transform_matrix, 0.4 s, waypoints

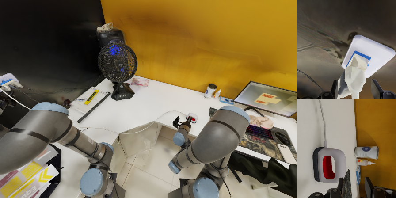R 497 -336 145, 80 -50 -34, 29 -18 94, 37. L 381 903 482, 90 44 -5, -14 39 91, 54. Camera -73 11 965, 69 3 -73, 6 -100 2
right matrix: 0.528 0.285 0.800 0.497 0.849 -0.180 -0.497 -0.336 0.002 0.941 -0.337 0.145; gripper: 0.037
left matrix: -0.424 -0.139 0.895 0.381 0.810 0.385 0.443 0.903 -0.406 0.912 -0.050 0.482; gripper: 0.054

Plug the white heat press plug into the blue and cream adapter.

right matrix: 0.528 0.286 0.800 0.497 0.849 -0.180 -0.497 -0.336 0.002 0.941 -0.338 0.145
left matrix: -0.424 -0.139 0.895 0.313 0.810 0.382 0.444 0.838 -0.404 0.913 -0.049 0.485
